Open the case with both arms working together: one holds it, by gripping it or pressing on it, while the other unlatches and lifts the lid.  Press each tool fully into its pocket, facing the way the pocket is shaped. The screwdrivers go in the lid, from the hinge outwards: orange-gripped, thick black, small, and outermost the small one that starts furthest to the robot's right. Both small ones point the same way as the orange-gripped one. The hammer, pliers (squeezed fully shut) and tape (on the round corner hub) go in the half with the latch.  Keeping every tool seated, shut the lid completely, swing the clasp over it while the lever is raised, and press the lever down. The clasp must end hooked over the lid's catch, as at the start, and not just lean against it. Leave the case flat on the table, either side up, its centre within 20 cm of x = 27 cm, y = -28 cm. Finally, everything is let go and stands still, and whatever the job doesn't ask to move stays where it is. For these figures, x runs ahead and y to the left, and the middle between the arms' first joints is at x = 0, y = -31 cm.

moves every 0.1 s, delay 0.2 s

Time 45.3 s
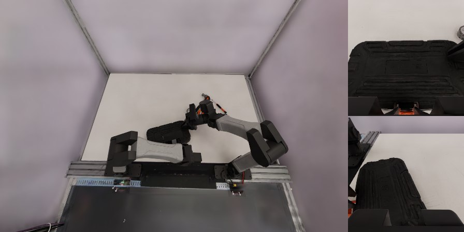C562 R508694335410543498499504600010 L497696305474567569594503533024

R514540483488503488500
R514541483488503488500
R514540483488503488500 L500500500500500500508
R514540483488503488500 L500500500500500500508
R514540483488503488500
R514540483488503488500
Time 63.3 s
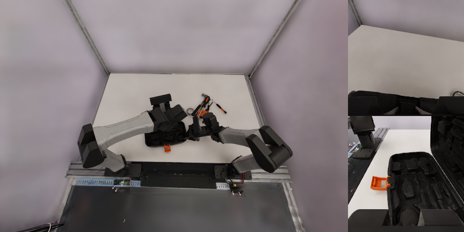C562 R512704322409540496497504600010 L484665343477553582596498528026

R521536483487505485500 L498502505497502504500
R521536483487505485500 L507497516498504504500
R521536483487505485500 L506506516493508504500
R521536483487505485500 L505516512488511505500
R521536483487505485500 L504520512481512503500
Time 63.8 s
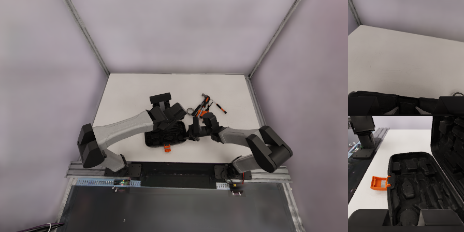C562 R512704322409540496497504600010 L483665345477553581596498528026

R521536483487505485500 L503524512475513502500
R521536483487505485500 L500528512468513501500
R521536483487505485500 L498531510463513502500
R521536482487505485500 L497534505459514502500
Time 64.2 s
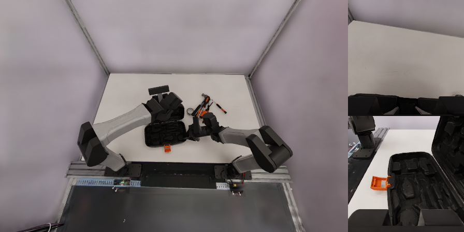C562 R512704322409540496497504600010 L482666354482562576597497525025

R521536483487505485500 L495535500457514502500
R521536482487505485500 L497534509462512501500
R521536483487505485500 L499531519467510500500
R521536483487505485500 L502532521476508500500
